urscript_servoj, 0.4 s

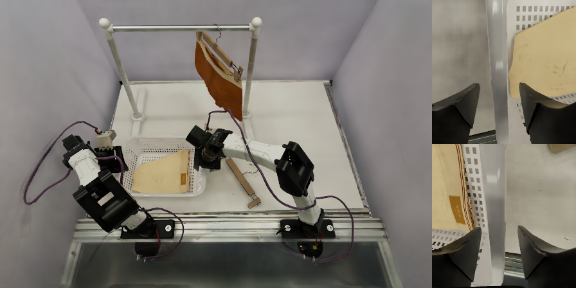R joints 59 119 98 -51 6 59, 224 91 87, 24 20 -95, 0 -98 -21, 49. L joints 43 79 53 -50 28 38, 221 432 96, 47 -20 -86, -1 -97 22, 50. Camera -169 39 971, 50 1 -87, 0 -100 -1
servoj([1.0262, 2.0694, 1.7095, -0.8974, 0.1049, 1.0351]) # right
rq_move(109) # right
servoj([0.7546, 1.3818, 0.9307, -0.8801, 0.4947, 0.6565]) # left
rq_move(106) # left

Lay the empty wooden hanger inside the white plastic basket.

servoj([1.0539, 1.7127, 1.4628, -0.9443, 0.1726, 0.8830]) # right
rq_move(43) # right
servoj([0.7899, 1.3643, 1.2378, -1.2867, 0.5495, 0.7175]) # left
rq_move(108) # left
